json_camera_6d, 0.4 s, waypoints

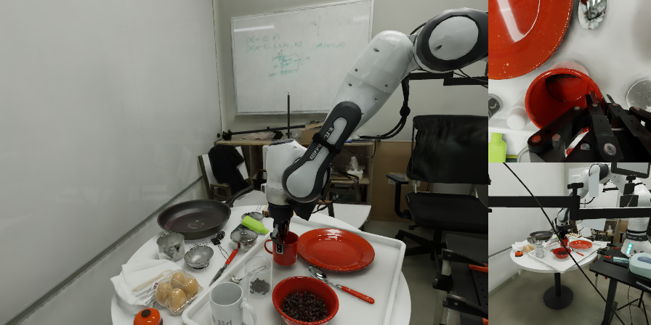R 113 268 875, 3 96 28, -44 26 -86, 8. Camera 583, -5 -96 -27
{"arm": {"position": [0.113, 0.268, 0.875], "rotation": [0.899, 0.096, -0.428, -0.438, 0.263, -0.860], "gripper": 0.008}}

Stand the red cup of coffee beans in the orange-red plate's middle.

{"arm": {"position": [0.129, 0.229, 0.861], "rotation": [0.897, 0.075, -0.435, -0.439, 0.261, -0.860], "gripper": 0.000}}
